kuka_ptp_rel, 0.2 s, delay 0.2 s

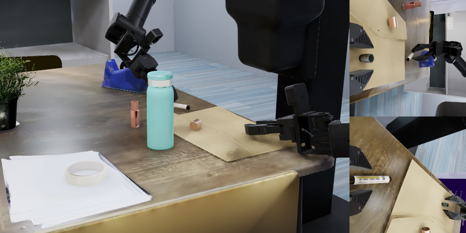R joints -41 -83 81 -112 -21 -20 59, 208 -196 26, -33 64 -70, 89 46 0, 39. L joints -21 79 -91 -94 31 -55 -26, 152 167 23, 9 -96 -27, -100 -9 1, 41. Camera 1021 1168 462, -50 -82 -30, -85 52 0

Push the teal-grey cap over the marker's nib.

R: PTP_REL {A1 0.05, A2 0.02, A3 0.02, A4 0.06, A5 0.12, A6 -0.06, A7 -0.12}
R: GRIP(0.0)
L: PTP_REL {A1 -0.02, A2 0.14, A3 -0.04, A4 -0.42, A5 -0.07, A6 0.48, A7 0.15}
L: GRIP(0.0)
